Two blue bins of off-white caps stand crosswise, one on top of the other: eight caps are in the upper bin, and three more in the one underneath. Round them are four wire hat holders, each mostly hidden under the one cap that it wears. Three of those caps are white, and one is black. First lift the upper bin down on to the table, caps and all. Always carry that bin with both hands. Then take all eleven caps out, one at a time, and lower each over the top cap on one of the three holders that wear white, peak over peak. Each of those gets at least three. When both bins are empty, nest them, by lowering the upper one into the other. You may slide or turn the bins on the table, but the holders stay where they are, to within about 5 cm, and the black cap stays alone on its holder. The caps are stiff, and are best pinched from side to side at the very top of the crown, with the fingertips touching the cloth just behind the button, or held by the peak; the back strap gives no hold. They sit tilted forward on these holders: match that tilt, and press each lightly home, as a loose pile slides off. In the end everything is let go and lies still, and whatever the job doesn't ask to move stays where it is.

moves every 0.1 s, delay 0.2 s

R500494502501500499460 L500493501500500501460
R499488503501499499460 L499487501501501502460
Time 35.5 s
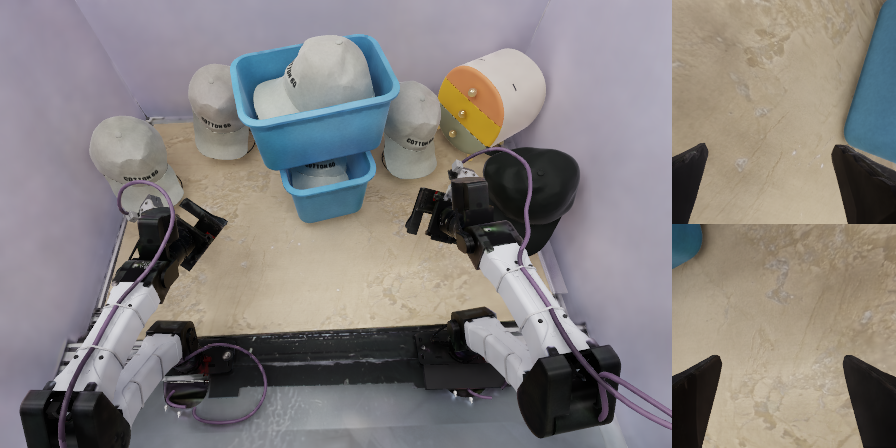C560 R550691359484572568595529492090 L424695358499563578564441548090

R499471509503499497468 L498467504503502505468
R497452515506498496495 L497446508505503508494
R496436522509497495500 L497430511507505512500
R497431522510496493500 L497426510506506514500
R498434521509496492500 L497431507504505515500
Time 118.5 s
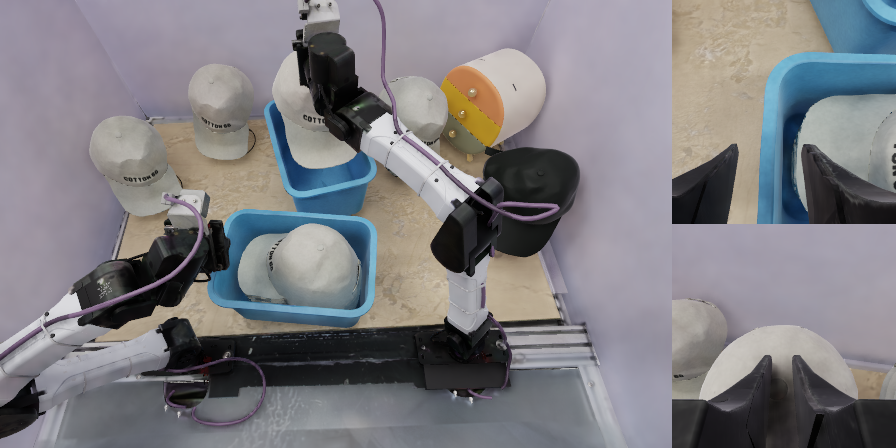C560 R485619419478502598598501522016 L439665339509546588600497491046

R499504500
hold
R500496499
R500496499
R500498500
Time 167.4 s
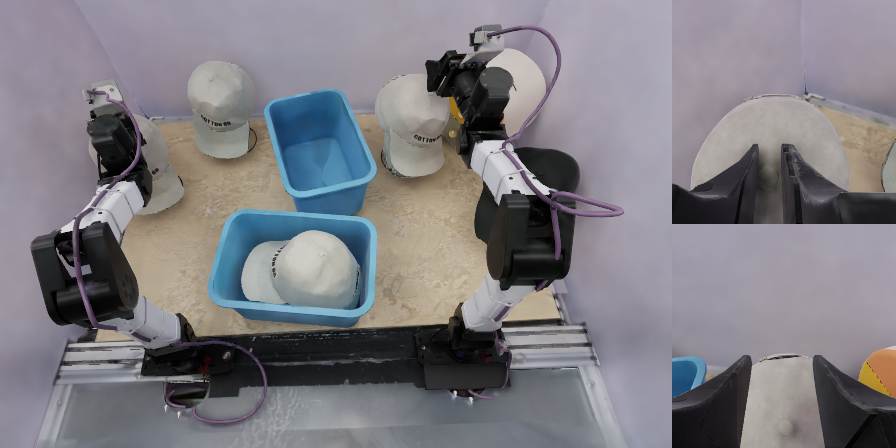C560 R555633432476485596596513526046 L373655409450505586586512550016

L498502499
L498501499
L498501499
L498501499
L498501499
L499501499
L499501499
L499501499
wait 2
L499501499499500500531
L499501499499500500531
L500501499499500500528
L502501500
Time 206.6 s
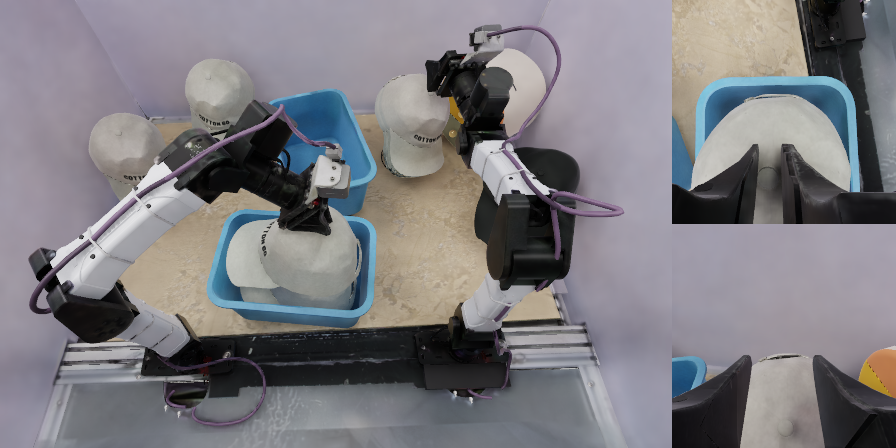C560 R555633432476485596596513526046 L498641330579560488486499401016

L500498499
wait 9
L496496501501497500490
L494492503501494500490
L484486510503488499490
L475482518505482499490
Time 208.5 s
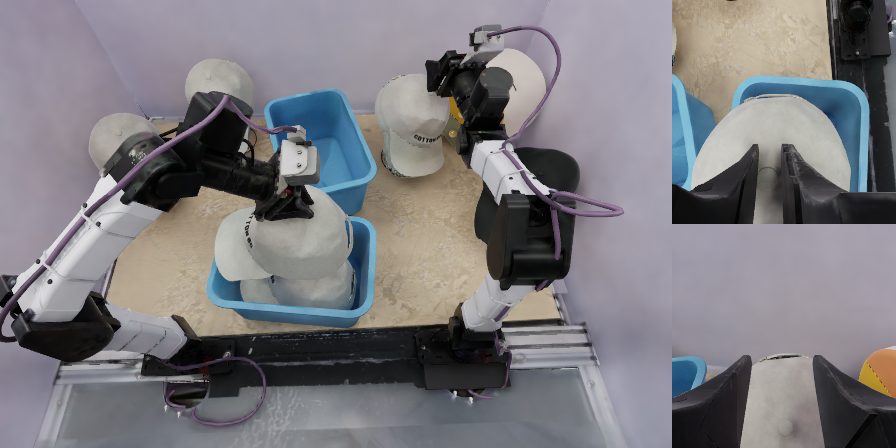C560 R555633432476485596596513526046 L489629333584553508502511401016

L474508530500479502490
L470503531502477501490
L468499531503477499490
L473502530502479500490
L469501532503477499490
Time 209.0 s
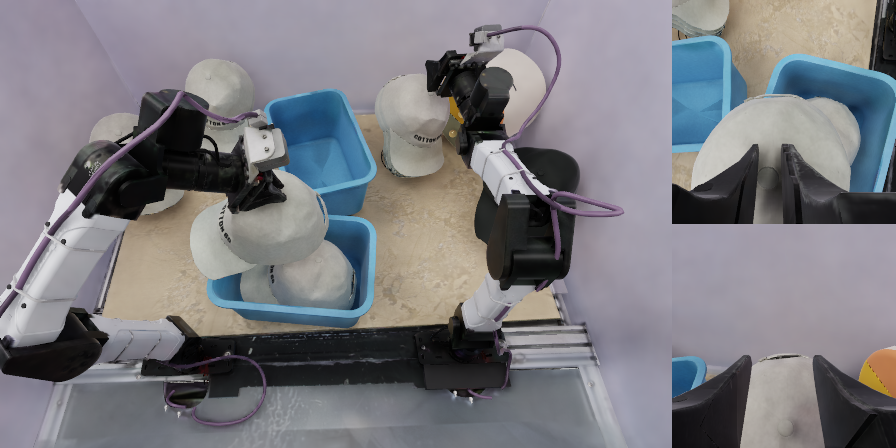C560 R555633432476485596596513526046 L478626339581552528523516404016

L469500533503477499490
L472503532502479499490
L469500534503478499490
L467500534504477498490
L470502532503479498490
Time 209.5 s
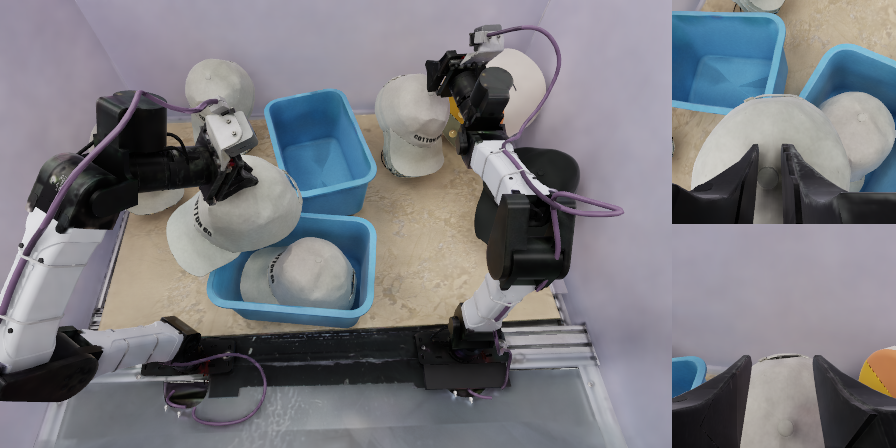C560 R555633432476485596596513526046 L465624347573547550546522414016

L467501533504478498490
L465499534505478498490
L468500533504480498490
L465501534504479497490
L463500534505478497490
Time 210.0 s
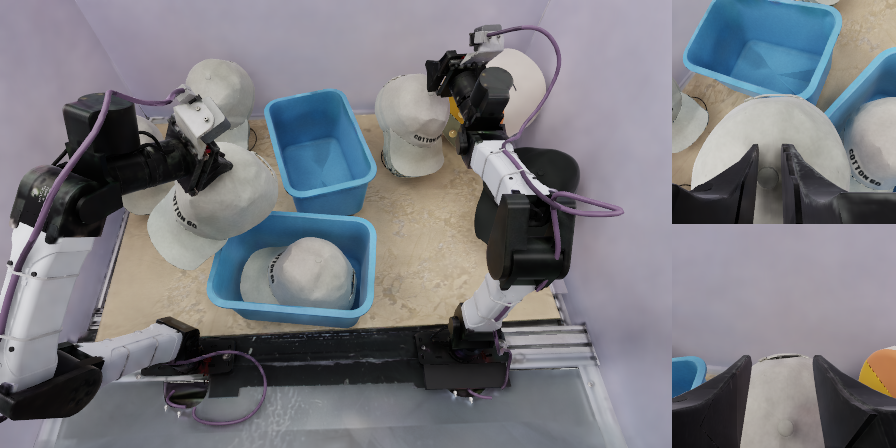C560 R555633432476485596596513526046 L453622353561543566562526426016

L466501532504480497490
L463500533505479497490
L461500534506479496490
L462502533505479496490
L459501533506479496490
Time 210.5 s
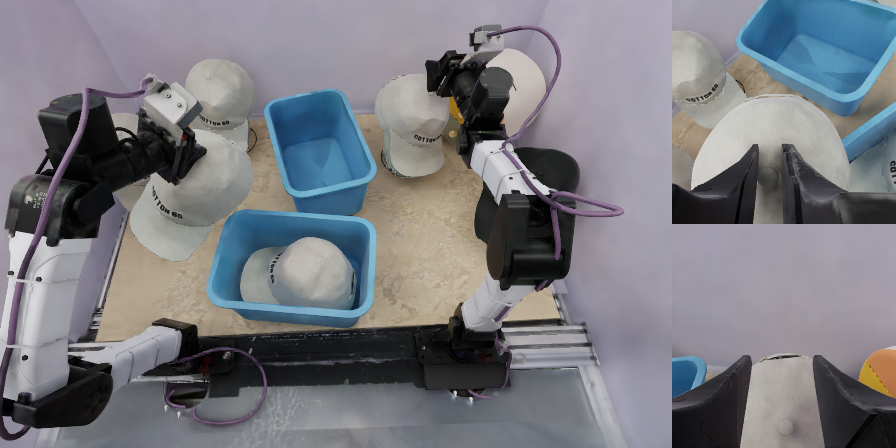C560 R555633432476485596596513526046 L441621361547537580576528442016

L458500534507479496490
L459500532506480496490
L457501533507479496490
L456501533507479496490
L456504533507479496490
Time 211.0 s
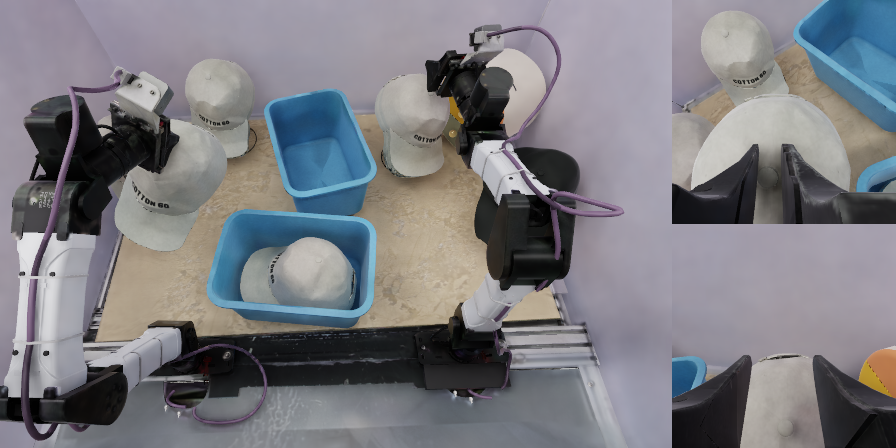C560 R555633432476485596596513526046 L427622369529531591588530462016

L453505533507478496490
L452505534508478495490
L453506533507479495490
L452508534508478495490
L451508534509478495490
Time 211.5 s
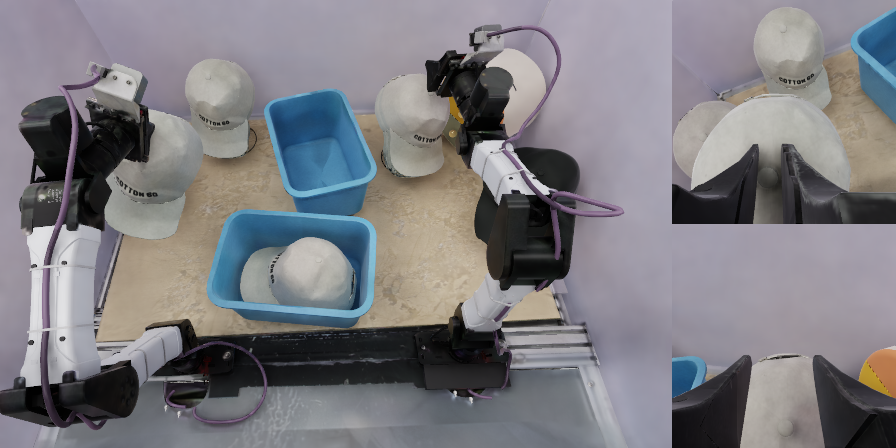C560 R555633432476485596596513526046 L413623377510523597594530483016

L454508531509478496490
L452510531509477496490
L452511532510476496490
L454510529509478495490
L455516530510477495490
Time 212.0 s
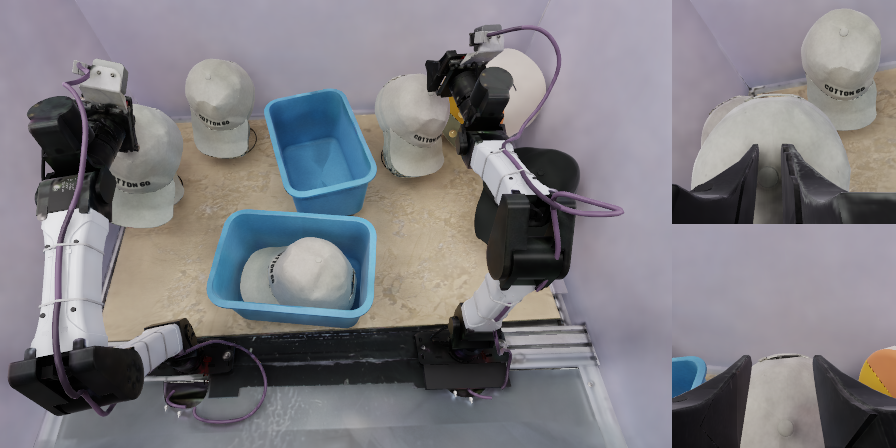C560 R555633432476485596596513526046 L399627386491517598596528504016

L457519529510476495490
L461520527510477496490
L463525526510478494490
L465528524511479493490
L470523518510483493490
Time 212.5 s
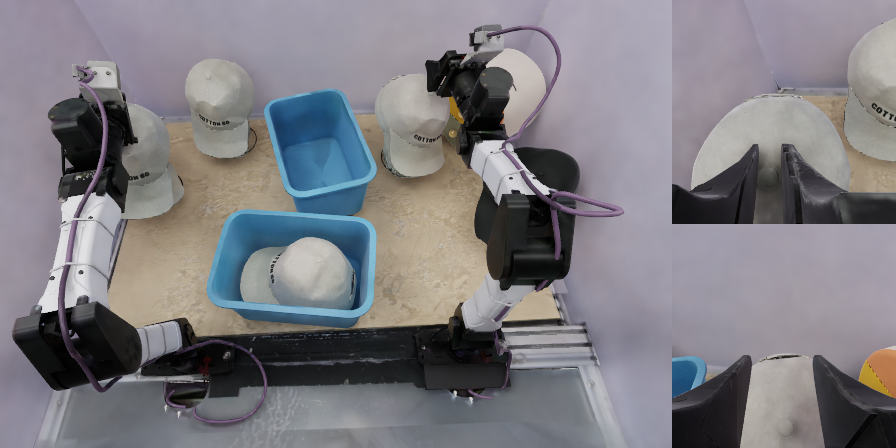C560 R555633432476485596596513526046 L387635395472512595594524525016

L473522516510484493490
L476518514510486494490
L478517513509487494490
L479519511507489495490
L482518508506490495490
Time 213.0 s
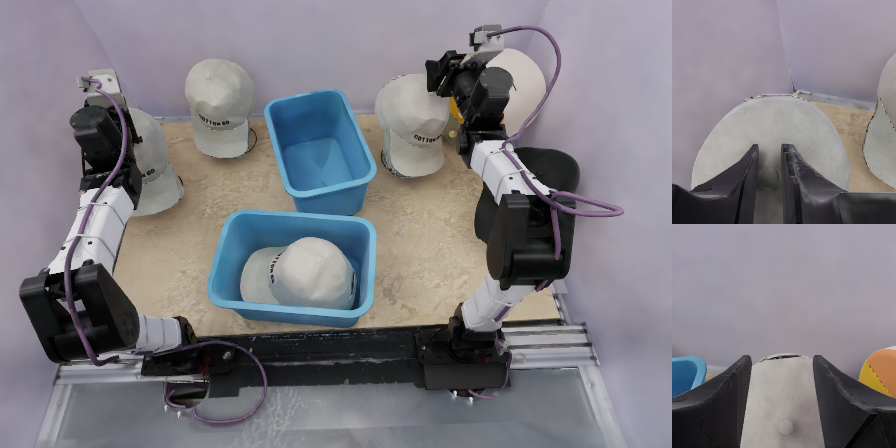C560 R555633432476485596596513526046 L380644403458507591590517540016

L484516506505492496490
L485515505504493497490
L486515505503493497490
L486517504503493498490
L486518504503494498490
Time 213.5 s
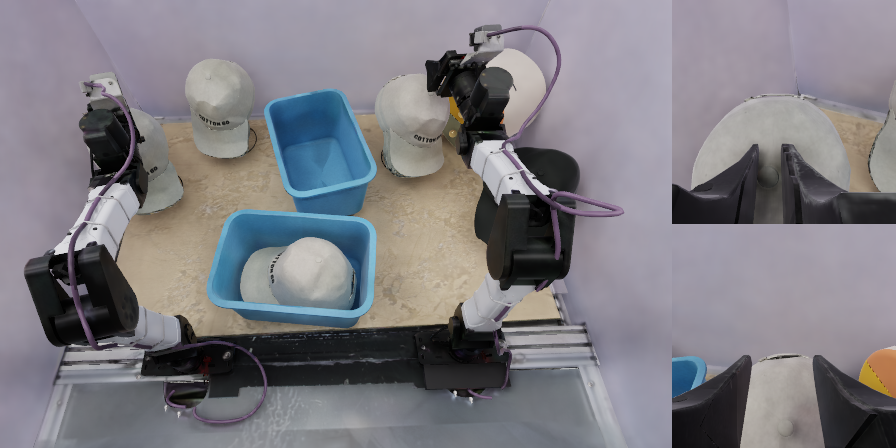C560 R555633432476485596596513526046 L377648405454505589588515545016

L487518504502494498490
L488515503502495497490
L489512502502496497490
L491510501502496497490
L491510500502496497490
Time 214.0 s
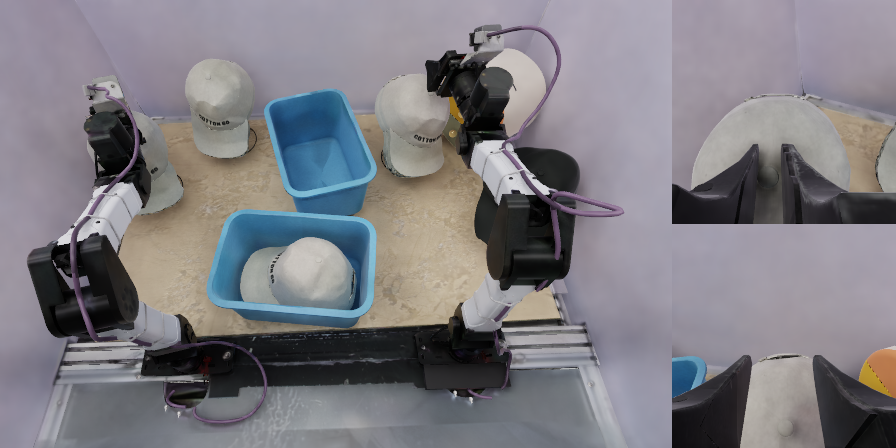C560 R555633432476485596596513526046 L376651407452505588587515547016

L491510500502496497490
L491510500502496497490
L492509500502497498490
L494506500501497498490
L497503499
L498502499
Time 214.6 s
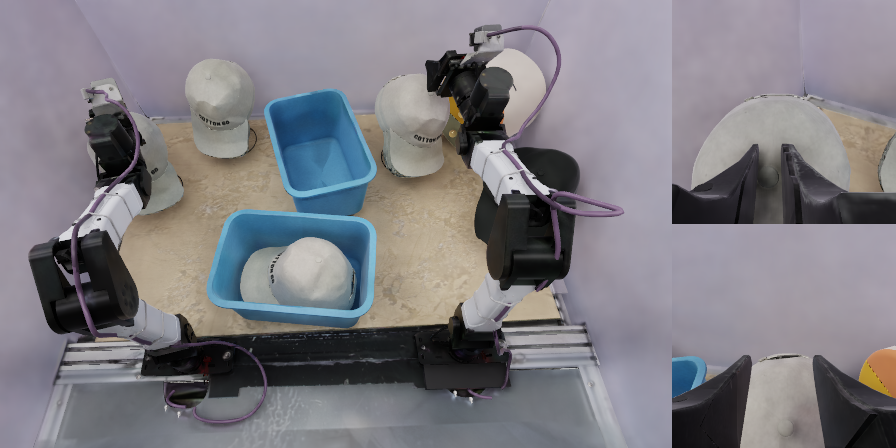C560 R555633432476485596596513526046 L374652407450504587586512549016

L499502500
L499502500
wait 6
L500502500
hold
L500502500499500500531
L500502500499500500531
L500502500499500500528
hold
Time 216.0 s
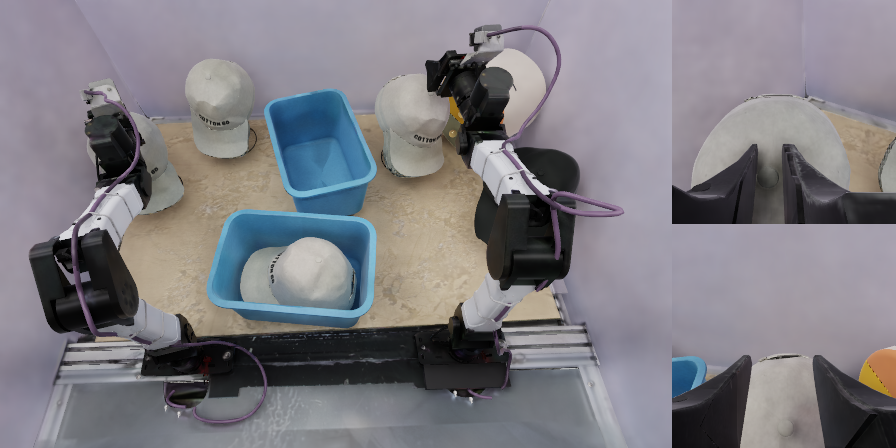C560 R555633432476485596596513526046 L374652407449503586586511550031

L500502499
L500502499
hold
L500497499
L500493499
L500481499
L500468499
L500453498
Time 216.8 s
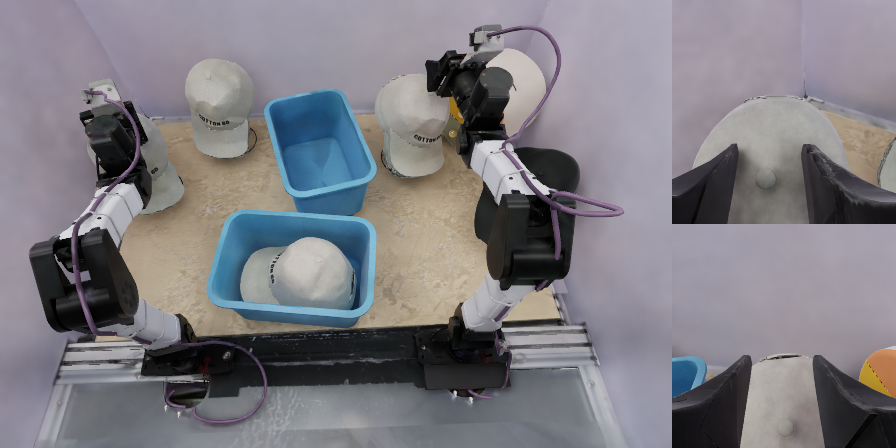C560 R555633432476485596596513526046 L374652407450504586586511550046

L501440497
L501451495503500501500
L502466494
L502482493
L501487495
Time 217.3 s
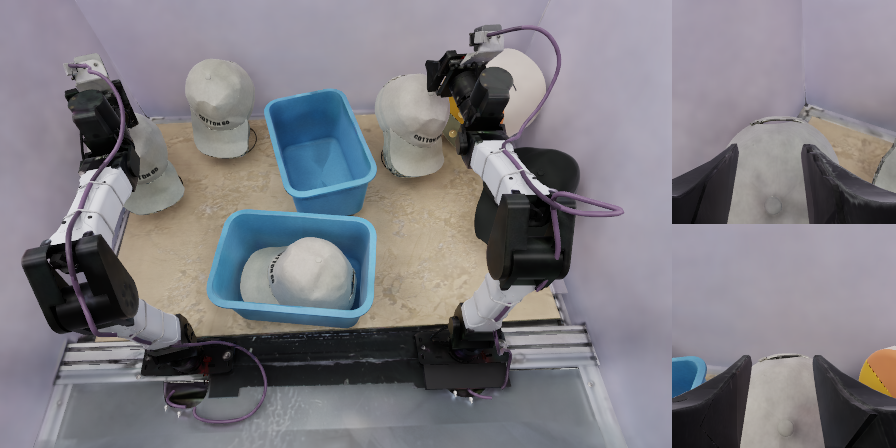C560 R555633432476485596596513526046 L373640408449505586586512550046

L501484496
L501482496504501501500
L501481497504501501500
L501482497504500502500
L500486498503500501500
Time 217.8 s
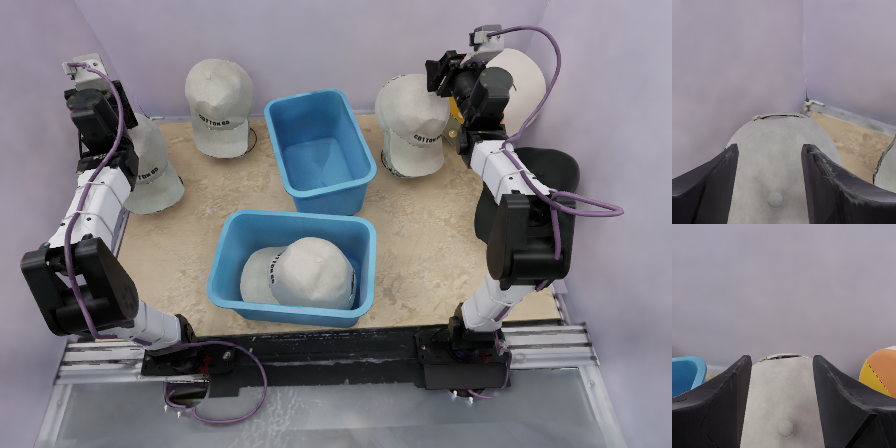C560 R555633432476485596596513526046 L373640407449507586586512550046

L500494500
hold
L500503501
L500504501
L500504501
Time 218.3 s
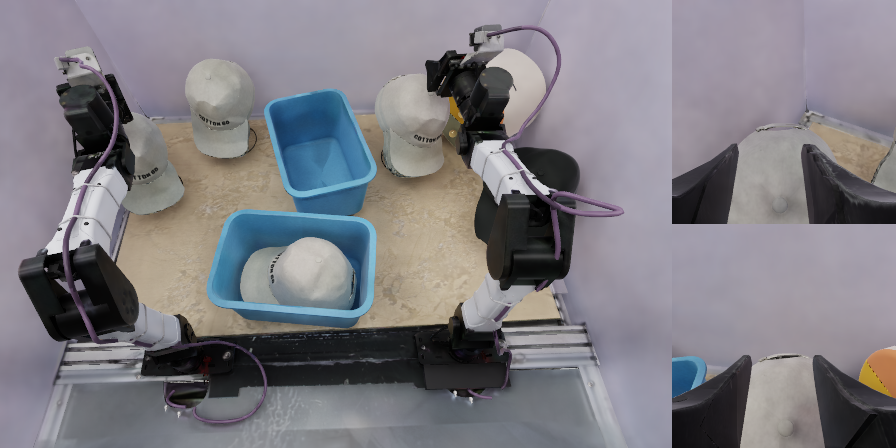C560 R555633432476485596596513526046 L374636406449504586586511550046

L500504501
L500504501
L500504501
L500504501
L500503501
L500504501
L503502499499503501500
L506500498498505501500
L518501490496512502500
L529503482493518503500
L539504474492523504500
L545507471492526505500
L536511478492521504500
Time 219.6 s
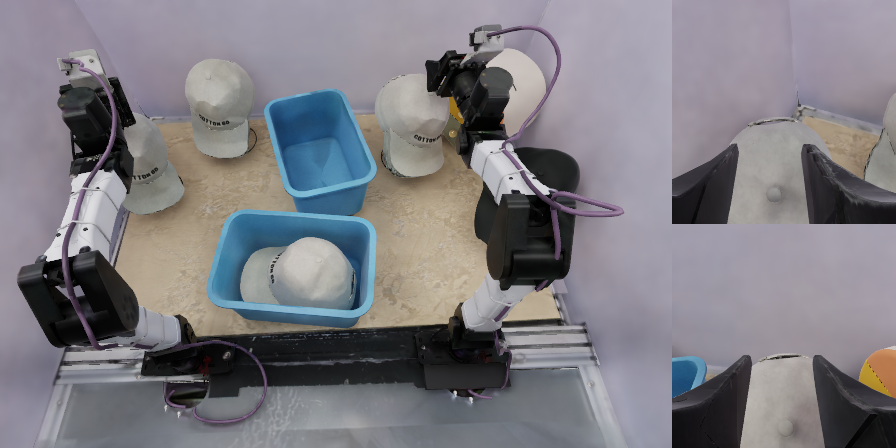C560 R555633432476485596596513526046 L379635403459506591591514540046

L537519480490522504500
L539524480489523504500
L535524482490520503500
L538521478491521503500
L541519477491523503500
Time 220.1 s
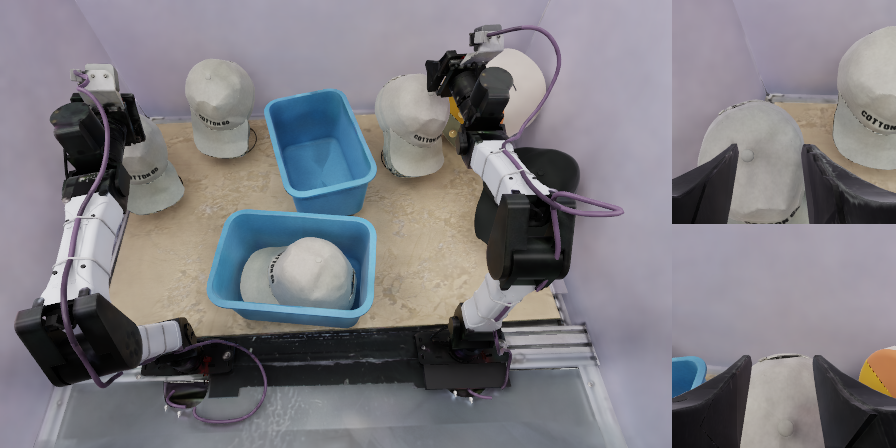C560 R555633432476485596596513526046 L390636396479510597596519519046

L537520480491520503500
L540521477491522503500
L543523476490523503500
L540524478491521503500
L543523476491523503500
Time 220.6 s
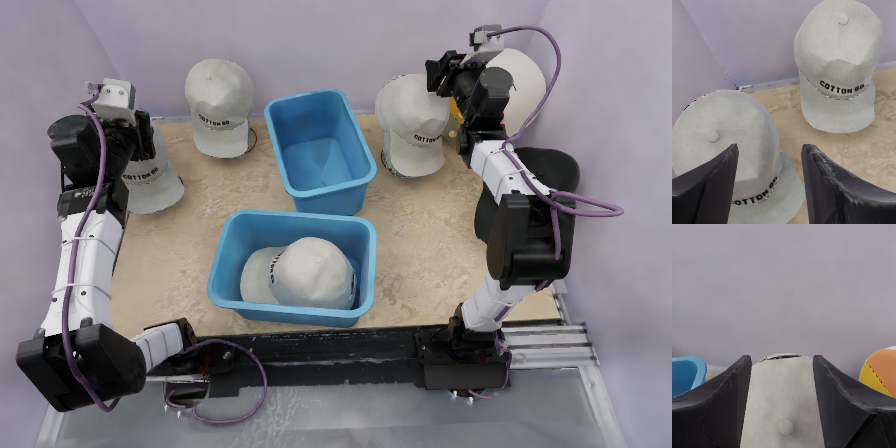C560 R555633432476485596596513526046 L400639389498516599597523498046

L544523474490523503500
L540522476491521503500
L543522473490522503500
L544523471490523503500
L540523473491521503500
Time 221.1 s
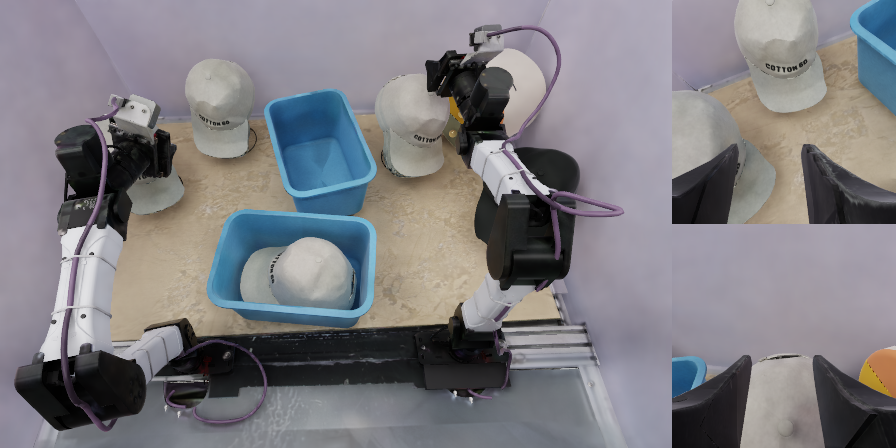C560 R555633432476485596596513526046 L413642381519524595593525475046

L542522471491522503500
L543521470491523503500
L540521472491521502500
L541520470490522502500
L541519468491522503500
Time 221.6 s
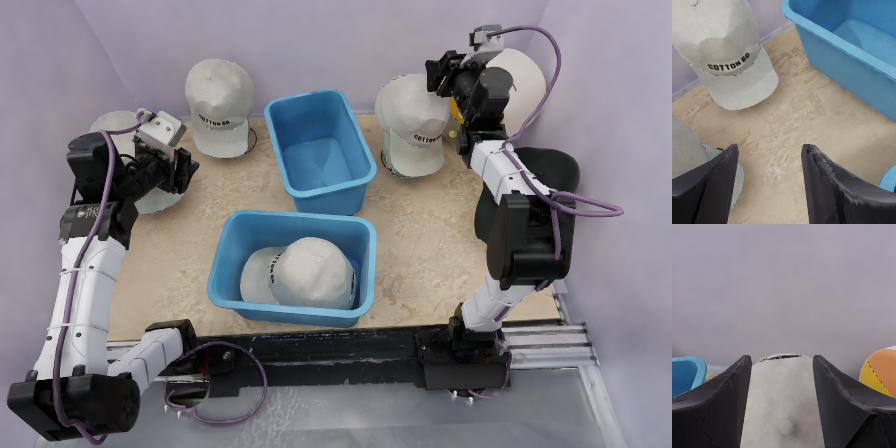C560 R555633432476485596596513526046 L428646373541533585583526450046

L539516469492521503500
L540512467493522502500
L540510467493522502500
L537508469493520502500
L538506468494521502500
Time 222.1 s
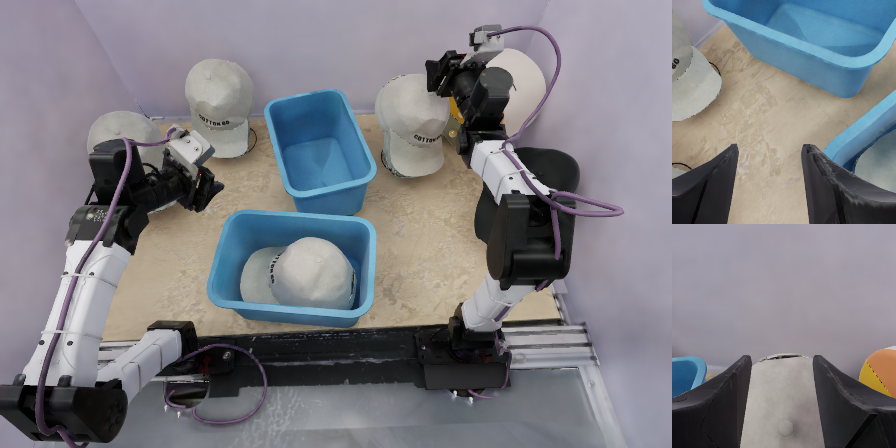C560 R555633432476485596596513526046 L441652364557542571569523431046

L538506467493521502500
L536506469494520502500
L537507468493521502500
L537508467493521502500
L534507470493519502500
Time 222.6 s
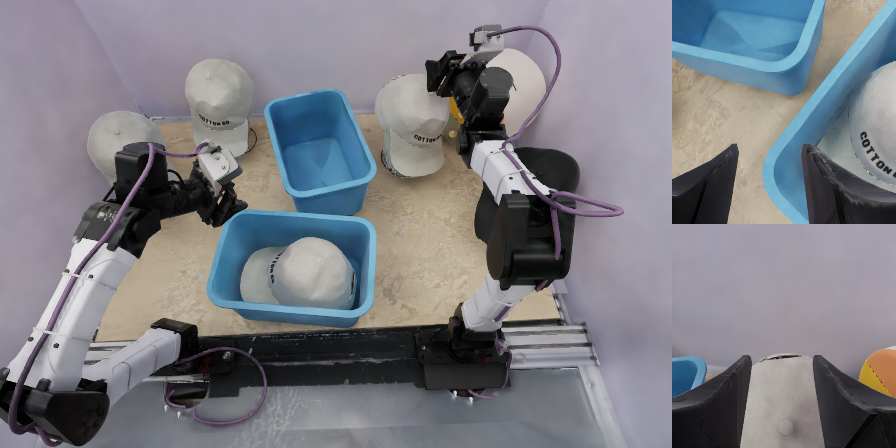C560 R555633432476485596596513526046 L453653355569547555552520417046

L535507468493520502500
L536507468493521502500
L533507470493519502500
L534508469493520502500
L534510468493521502500
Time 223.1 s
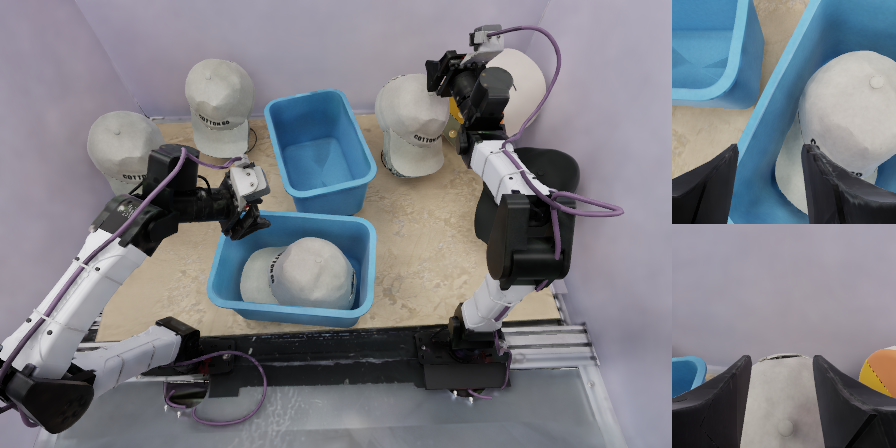C560 R555633432476485596596513526046 L467656346578553535532515406046

L531508470494520501500
L532510470493521501500
L533512469493521501500
L530510472493520501500
L529516473493520501500
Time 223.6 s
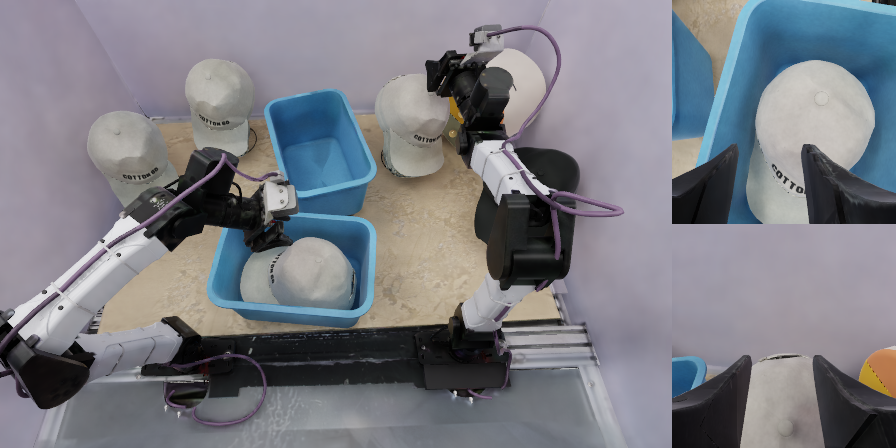C560 R555633432476485596596513526046 L480661337581558512509508401046

L526517478494519500500
L525519479495518499500
L520512482497515498500
L516511486498510497500
L512512488499507497500
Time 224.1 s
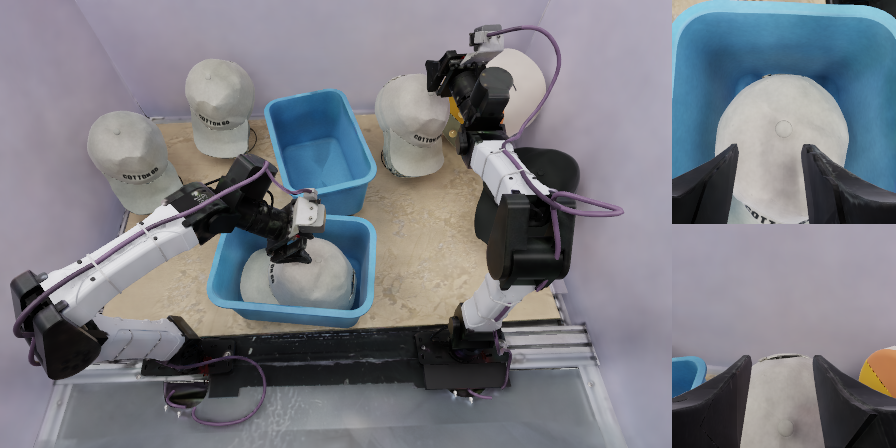C560 R555633432476485596596513526046 L489669332578562493490501400046

L511515489498506497500
L510518489497505498500
L509516490497505498500
L509514490497504498500
L508513490497504499500
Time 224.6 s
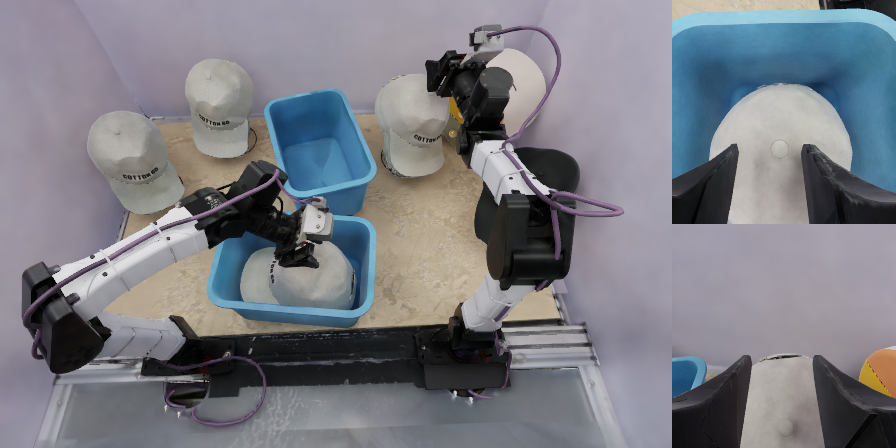C560 R555633432476485596596513526046 L491672331579560492487503401046

L508513489497504499500
L507514490496503500500
L504513490496503500500
L503510491496502500500
L502508491496502500500
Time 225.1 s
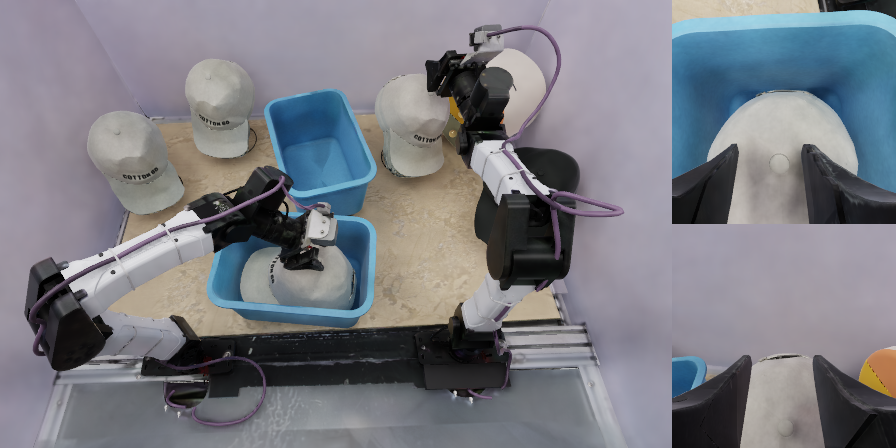C560 R555633432476485596596513526046 L494675331580559491485504401046

L501507490496502500500
L501508490496502500500
L501508490495502501500
L501506491496502500500
L500504492496502500500
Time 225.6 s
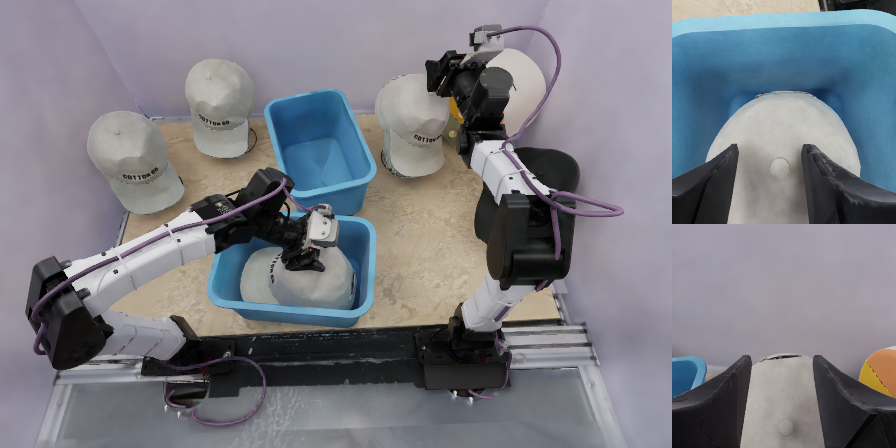C560 R555633432476485596596513526046 L494676331580559491485504401046

L499504493497502501500
L499503494497501501500
L498503495497501502500
L498503496
L497503498
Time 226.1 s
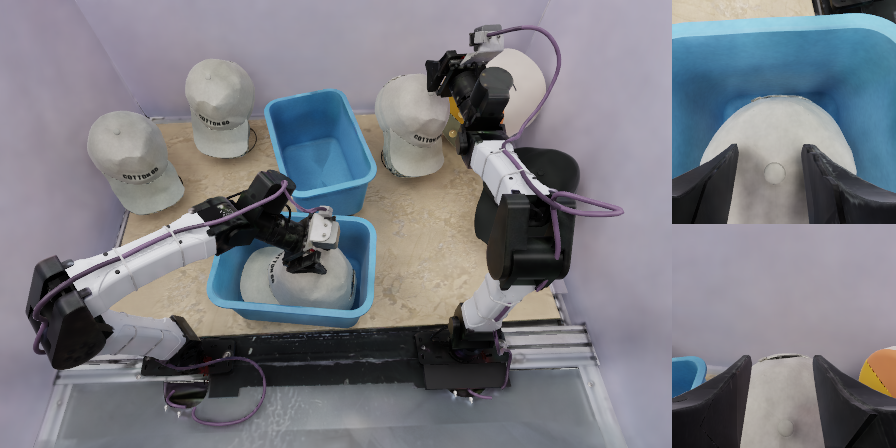C560 R555633432476485596596513526046 L495677329581558489484503401046

L497503499
L496503499
L496503499
L497503499
L497502500
L498502500
L498502500
L498502500
L498502500
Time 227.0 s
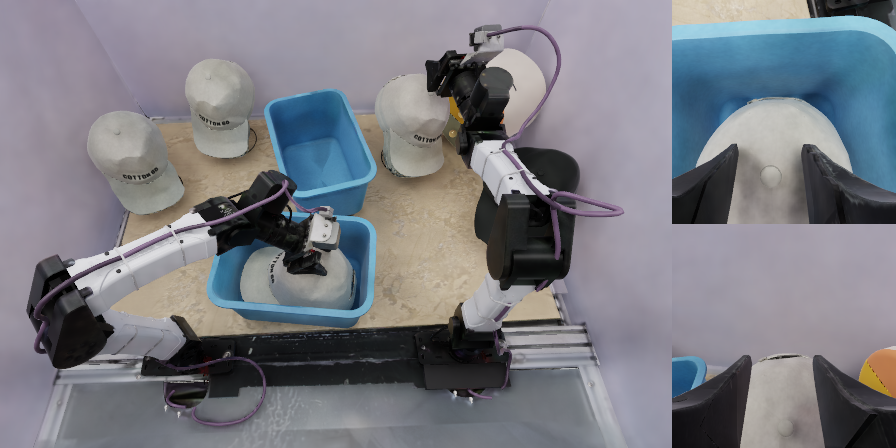C560 R555633432476485596596513526046 L495677329581558487483501401046

L498502500
L498502500
L498502500
L498502500
L498502501
L498502501
L498502500500500501460
L499502500500500500460
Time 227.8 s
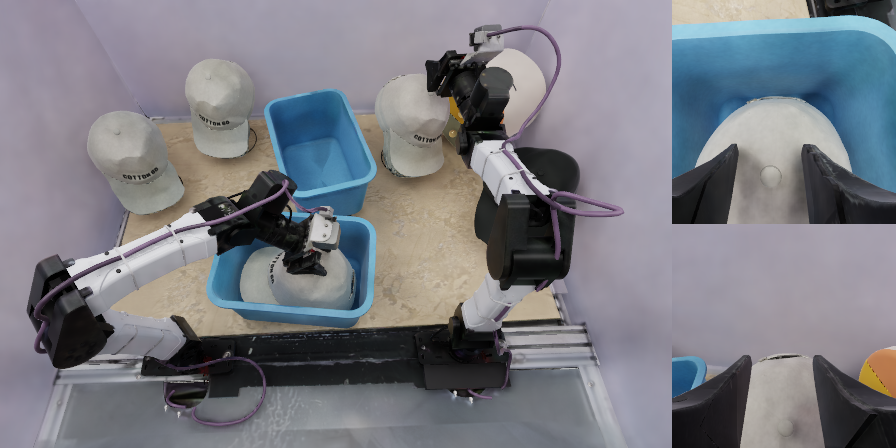C560 R555633432476485596596513526046 L495677329580558487483501401046

L500501500500499500467
L501500502501499500485
L501500501501499500485
L500500502501499500485
L503496503
L506492505
L508480505
L510468506
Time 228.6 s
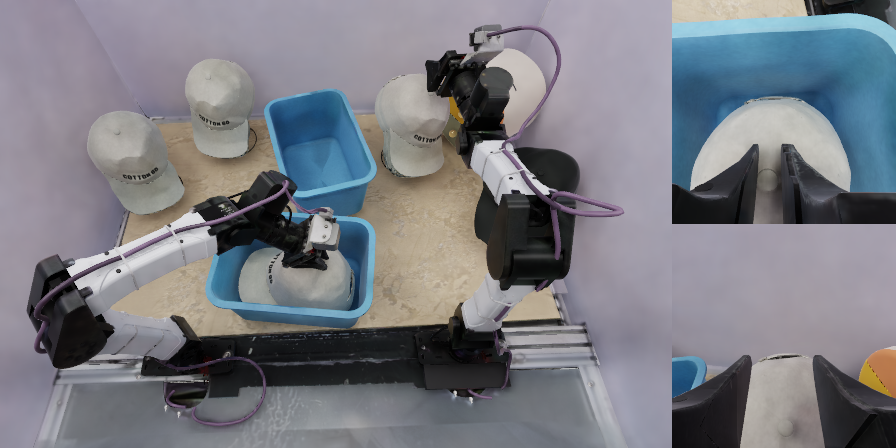C560 R555633432476485596596513526046 L495677328580559486483501402016

L509452505502498498490
L510439504502498495490
L510427503503499493490
L512421503504500492490
L512417502505501492490
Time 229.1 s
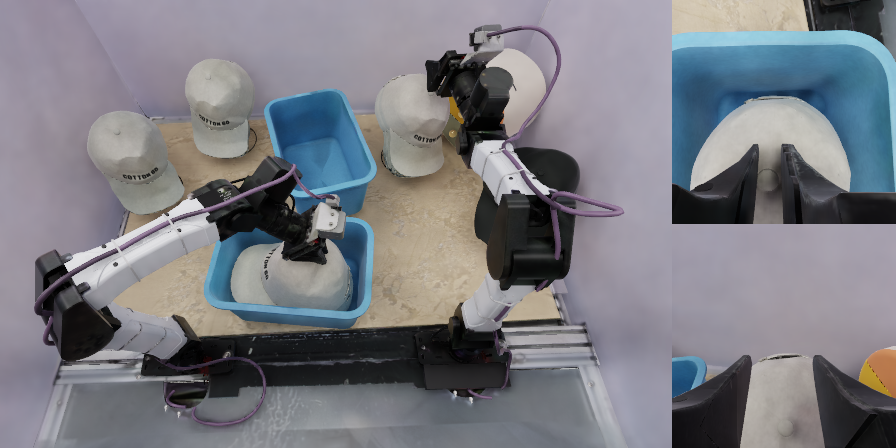C560 R555633432476485596596513526046 L495666329576563487486496401016

L511416501504501493490
L509438500504501494490
L507461499503501494490
L504481497503502495490
L507484500504502493490
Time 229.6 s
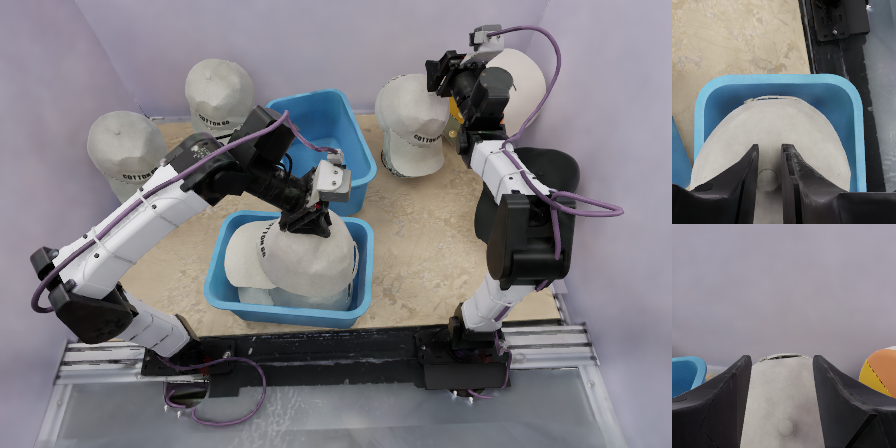C560 R555633432476485596596513526046 L496644330577563488487497401016

L511481503506502491490
L513479504506502490490
L513479505506502490490
L512479505506502490490
L511482505506502491490
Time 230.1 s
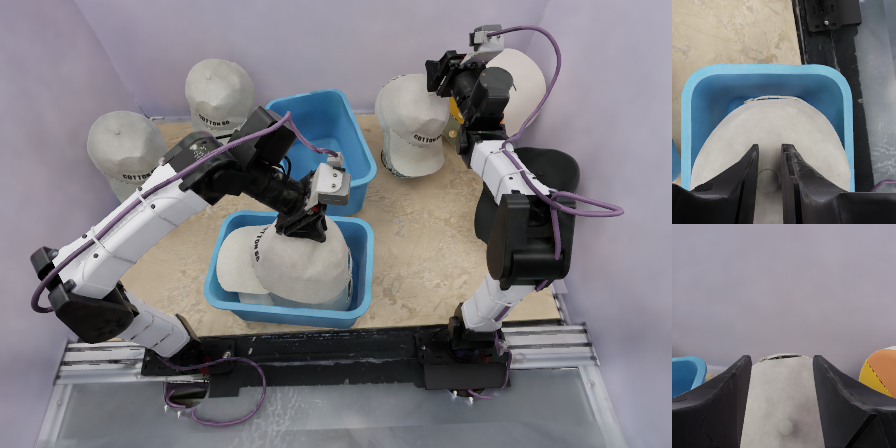C560 R555633432476485596596513526046 L495645328575565486487494401016

L508487503504502493490
L505491501502502495490
L503494499501501497490
L501496499
L499498499
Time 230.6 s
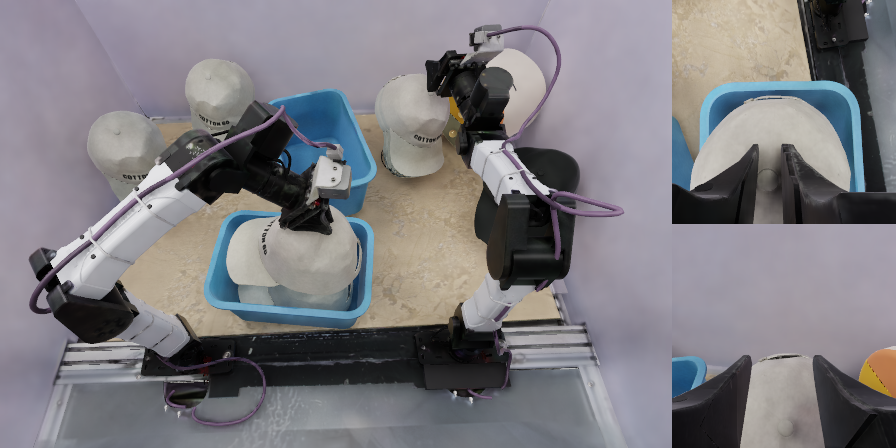C560 R555633432476485596596513526046 L498641330579560489486500401016

L498499499
L498499499
L498499499
L498500499
L498500499
L498500499
hold
L499502500
